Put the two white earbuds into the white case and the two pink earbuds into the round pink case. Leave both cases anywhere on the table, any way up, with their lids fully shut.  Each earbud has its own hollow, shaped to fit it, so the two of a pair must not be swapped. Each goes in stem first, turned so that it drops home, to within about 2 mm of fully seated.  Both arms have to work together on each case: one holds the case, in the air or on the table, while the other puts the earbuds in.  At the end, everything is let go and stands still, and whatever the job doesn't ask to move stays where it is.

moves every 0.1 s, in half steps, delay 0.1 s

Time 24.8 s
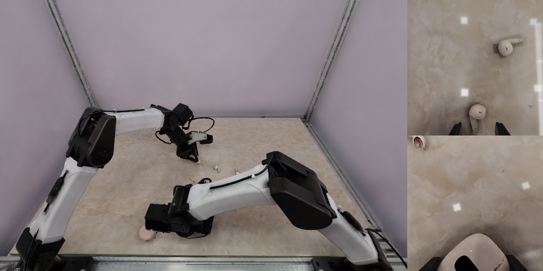C540 R494660340514581558596504472057 L492653399550587500500500400029

R497490501501500503488
R497490501501500503494
R497490501501500503494
R497490501501500503494
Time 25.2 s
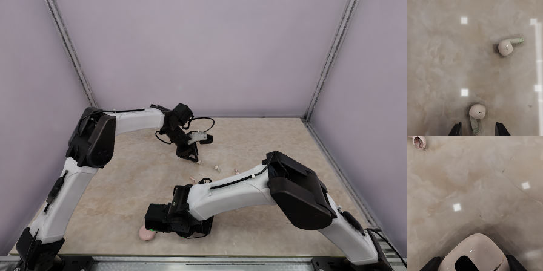C540 R494660340514581558596504472056 L492653399550587500500500400029

R497490501501500503504
R497492501
R497492501
R497492501
R497478501 L503500499500500500509
R497464501 L503500499500500500509
R500448500500498500500 L502492501500500500506
R505434498500496496500 L504486500
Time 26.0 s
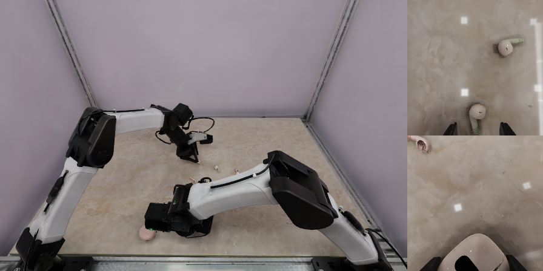C540 R494659340513580558596505472056 L492653399550587500500500400037

R509438495502486486500 L511472494498504499500
R514446493505478478500 L514464487496506500500
R522464490507470468500 L519472465490516498500
R526478485507464462500 L519490441483524499500
